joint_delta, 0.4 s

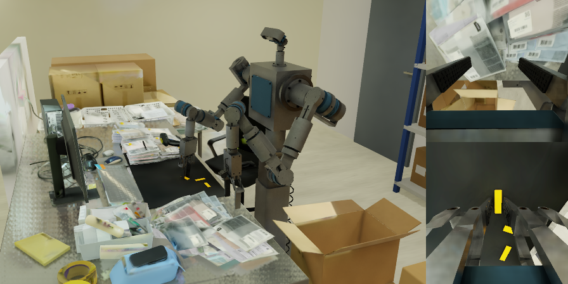R joints 143 -101 -116 -68 5 120 92, 434 -142 16, 7 -16 -99, -91 -42 1, 22. L joints -122 -78 109 -116 -33 141 -36, 405 409 133, -2 0 -100, -1 -100 0, 93. Camera 953 1672 886, -33 -88 -34, -94 35 0

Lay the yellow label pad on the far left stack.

R500500500500500500500490 L497502499504499499503500
